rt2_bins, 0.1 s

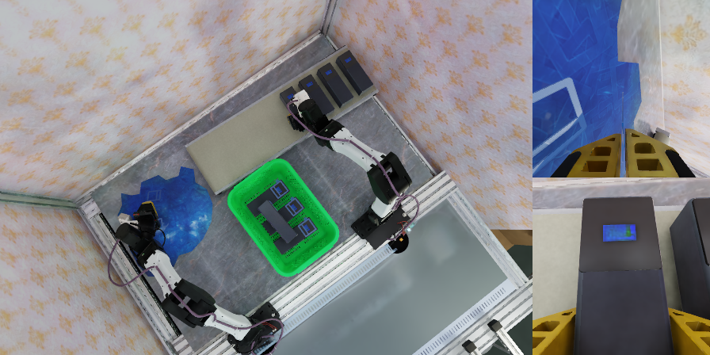R 474 -334 84, 63 -14 -77, -19 -98 2, 56. L 582 302 42, 68 -46 -57, 48 -31 82, 1. Camera 241 35 1424, 10 -9 -99, -66 -75 0

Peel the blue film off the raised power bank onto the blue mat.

0 128 128 129 128 127 128 216 128 128 129 128 128 128 255
